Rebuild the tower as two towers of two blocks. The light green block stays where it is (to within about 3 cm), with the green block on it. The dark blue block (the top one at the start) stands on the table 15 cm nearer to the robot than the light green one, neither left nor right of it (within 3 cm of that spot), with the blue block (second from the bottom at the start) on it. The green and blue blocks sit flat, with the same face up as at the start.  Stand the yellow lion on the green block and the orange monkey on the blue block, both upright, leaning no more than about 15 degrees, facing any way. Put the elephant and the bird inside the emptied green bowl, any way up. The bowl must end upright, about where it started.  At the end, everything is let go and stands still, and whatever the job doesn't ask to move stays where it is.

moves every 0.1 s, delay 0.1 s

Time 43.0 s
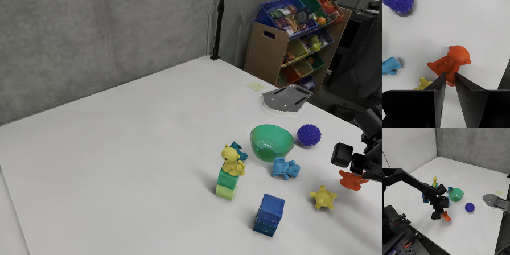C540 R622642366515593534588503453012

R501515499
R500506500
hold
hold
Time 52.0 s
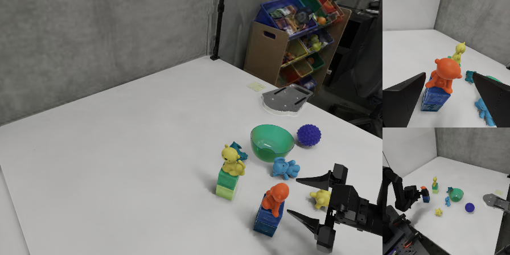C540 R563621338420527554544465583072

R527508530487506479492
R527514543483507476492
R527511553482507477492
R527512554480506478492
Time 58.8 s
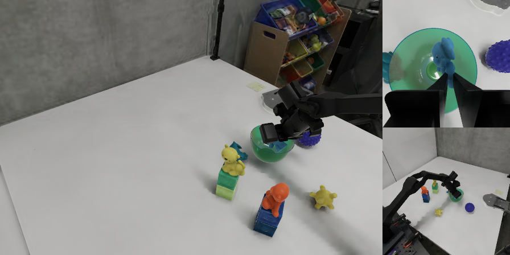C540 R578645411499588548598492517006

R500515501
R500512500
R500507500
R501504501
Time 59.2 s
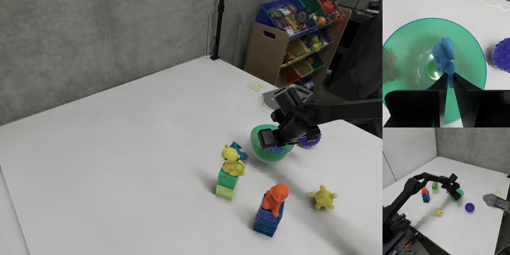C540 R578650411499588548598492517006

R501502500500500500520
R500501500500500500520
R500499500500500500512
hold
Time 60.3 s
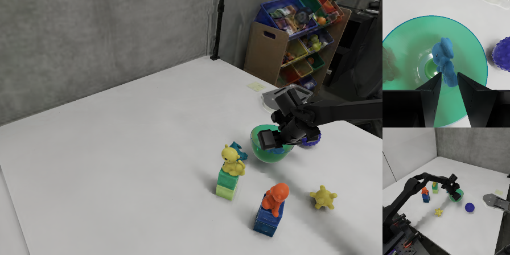C540 R578649410499588548598492517025

R498473488500497500500
R491474489502490500512
R485479492504484499512
R477485496507476498522
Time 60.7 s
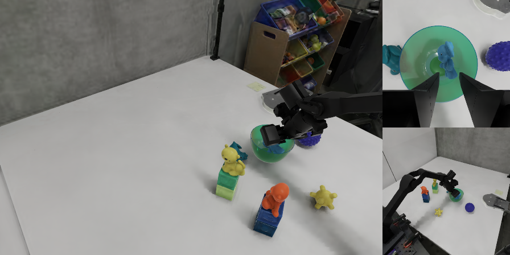C540 R575640406493587550595491529039

R470490498509470497515
R469494499511468496522
R467496499512468496511
R467503498514468496515
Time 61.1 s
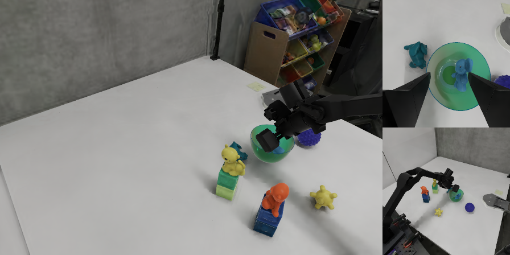C540 R563637406474580554574481564070

R467508497516468496505
R467518494517469495506
R466522493518469494500
R467524497516474495500
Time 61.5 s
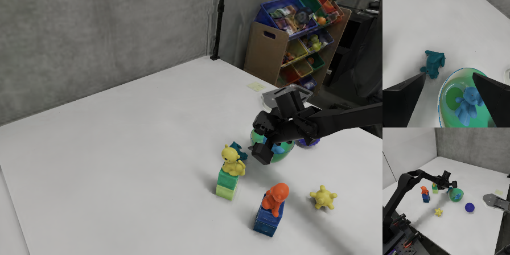C540 R550642404453569555539460583076

R470524502514480497500
R479517505507490499500
R488511508502497500500
R495504505
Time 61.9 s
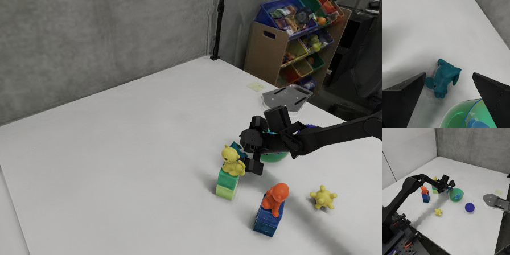C540 R541650405445565553522450584076

R498501502
hold
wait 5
R497503502501500499500
R495505503
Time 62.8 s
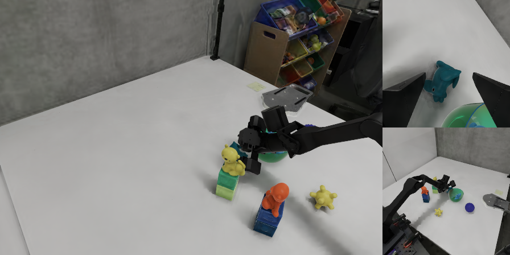C540 R540651406445564553522450584076

R491510508501500499500
R487514512502500498500
R487515512
R489514511
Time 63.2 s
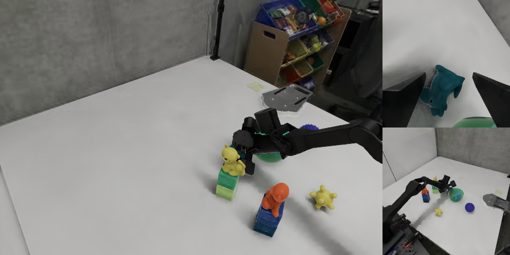C540 R536656410447565554521448583076

R493510508
R496505506
R498502502500500500495
R499499501500500500495
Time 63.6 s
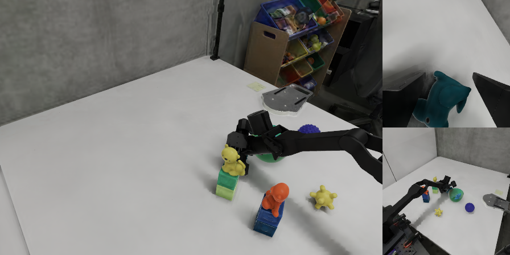C540 R533659412446565554521448583071

R500500500500500500492
R501500501500500500492
R500500500500500500492
R500500500500500500492
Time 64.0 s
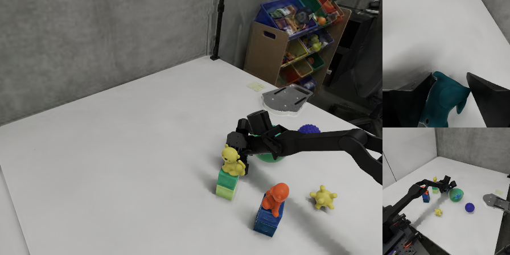C540 R533659412446565554521448583060

R500500500500500500492
R500500500500500500492
R500500500500500500492
R500500500500500500492
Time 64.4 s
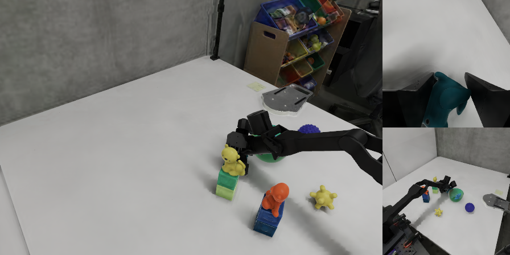C540 R533659412446565554521448583043

R500500500500500500492
R500501500500500500495
R500501500500500500492
R500500500500500500495
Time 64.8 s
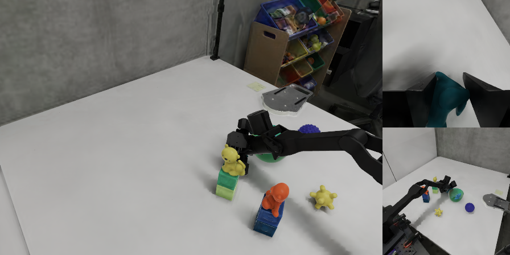C540 R533659412446565554521448583040

R500494501500500500495
R500487501500500500506
R498471506502502503500
R495459509504503505500
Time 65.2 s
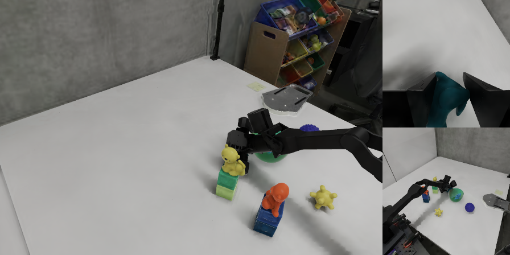C540 R533652413446563556523447582039

R492448517508508513500
R489442522511512519500
R500452519507510516500
R512462514502506511500
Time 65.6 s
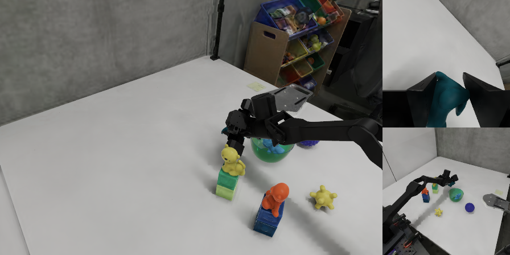C540 R530634420443546569543445572039

R535482504491501500500
R550496497483498493500
R560504491476496491500
R564511488474495491500
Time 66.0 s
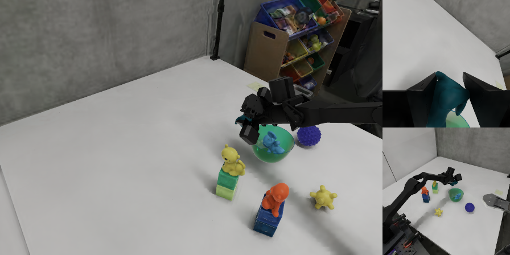C540 R547630420445561557540459582039

R546517490480496494500
R529523494487498497500
R510519498495499499500
R503515500
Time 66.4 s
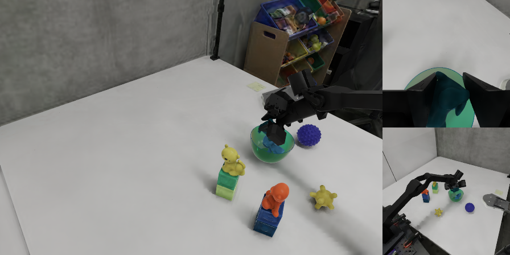C540 R561637417447574541535476590039

R500507501
hold
hold
hold
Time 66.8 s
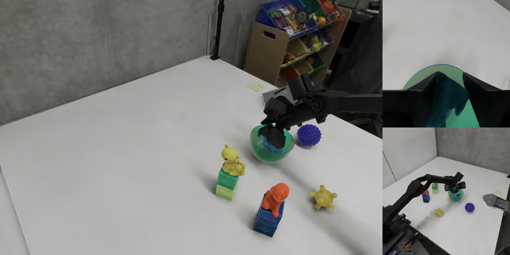C540 R561639417447574541535475590039

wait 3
R500500500500499501500
R500502500
R500504500
R500503500500500500521
R500502500500500500521
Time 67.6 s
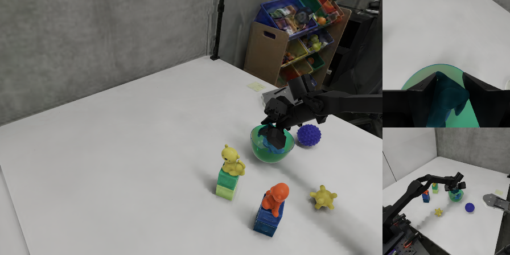C540 R561639417446574541535476590047

R500500500500500500513
hold
hold
hold
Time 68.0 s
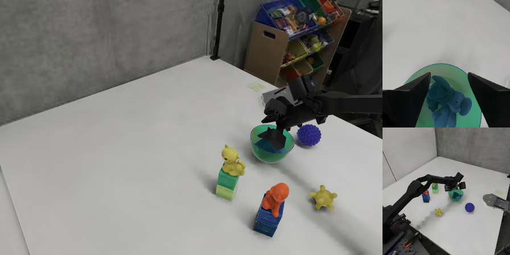C540 R561639417446574541535475590060

hold
hold
R503496498
R505491496
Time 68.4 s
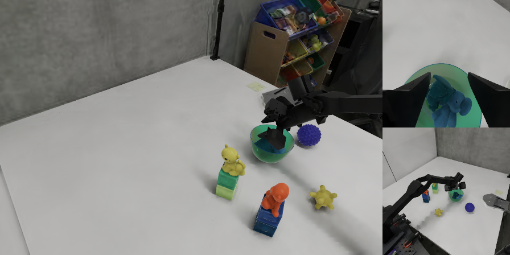C540 R561639417446574541535476590060

R512480491500501500500
R517470487500502500500
R520460483498507500512
R521453480497513499512
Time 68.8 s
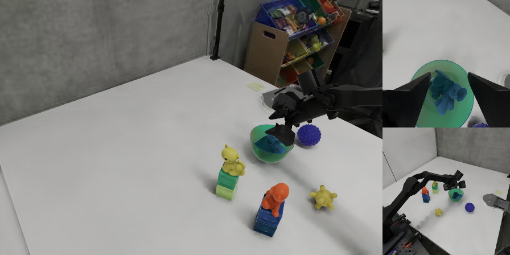C540 R567628412448574542538476589066

R520454479496516499516
R519457480497517500509
R514470485498512500510
R509481491499508500500
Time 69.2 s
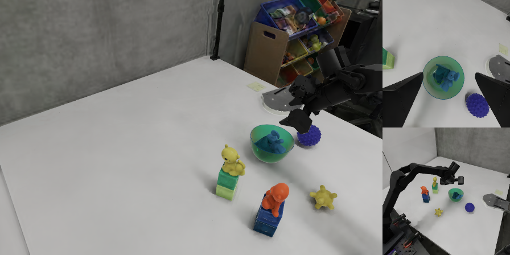C540 R575611405459576550557479579084

R503493496499503500500
R501498499
hold
hold
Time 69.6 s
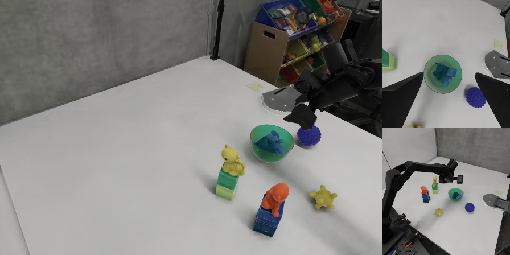C540 R575609404460577550558479578085

hold
hold
hold
hold
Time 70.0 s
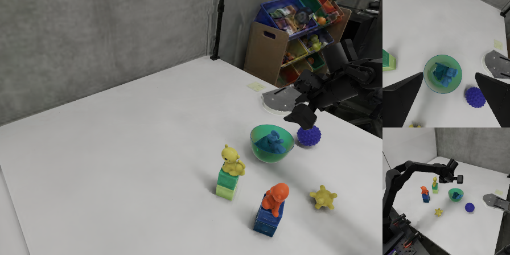C540 R575609404460577550558479578085

hold
hold
hold
hold
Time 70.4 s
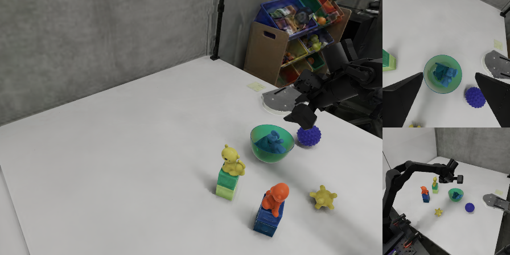C540 R575609404460577550558479578085

hold
hold
hold
hold
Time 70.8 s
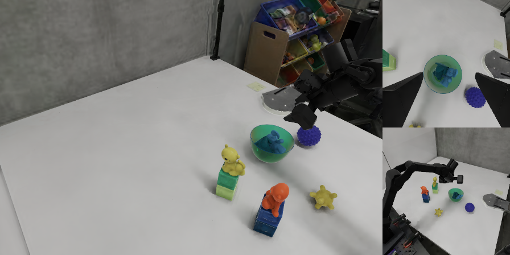C540 R575609404460577550558479578085

done
